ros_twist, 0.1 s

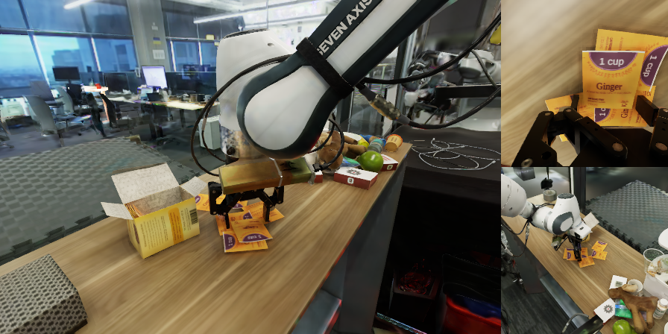R 676 59 8, 11 -8 -99, 59 80 0, 74. Camera 383 391 313, 59 -71 -38, -78 -63 -3

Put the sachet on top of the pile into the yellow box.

twist: {linear: {x: 0.000, y: -0.003, z: 0.000}, angular: {x: 0.00, y: 0.00, z: 0.00}}
gripper: {position: 0.074}
